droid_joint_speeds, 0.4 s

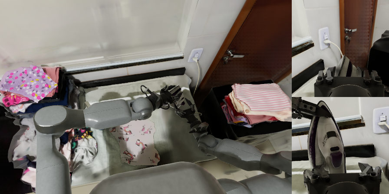R joints -46 9 -39 108 66 42 21, 511 -323 87, 97 22 -12, 21 -97 -10, 89. L joints 153 80 -102 -91 -94 5 -22, 525 -294 209, 48 -80 -36, -86 -51 0, 58. Camera 104 -32 958, 47 -9 -88, -18 -98 0

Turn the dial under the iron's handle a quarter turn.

[-0.17, 0.02, 0.23, 0.01, -0.69, -0.36, 0.38, 0.00, 0.00, 0.00, 0.00, 0.01, 0.00, 0.00, 0.01, 0.60]
